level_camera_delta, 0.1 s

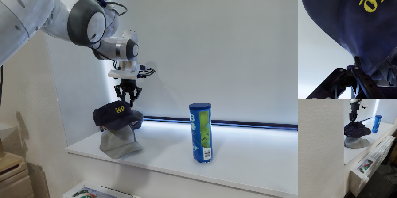R -129 201 1000, -16 98 8, -94 -18 28, 37. Camera 390, -2 18 98, 99 11 0

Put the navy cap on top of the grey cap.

R500503500500500500463
